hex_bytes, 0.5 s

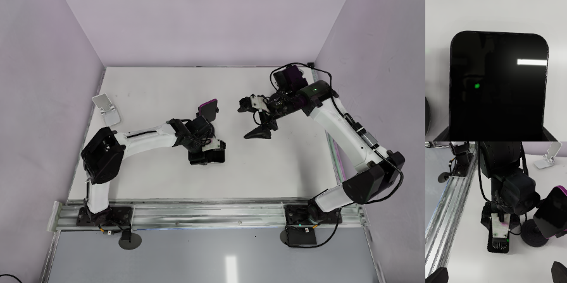R 99 649 392, -80 59 -9, -12 -1 99, 95. L -45 898 388, 33 94 2, 5 1 -100, 72. Camera 948, -1 89 45, 100 1 0

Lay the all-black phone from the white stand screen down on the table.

8008008008008008000008008038087F47FE7FEACF
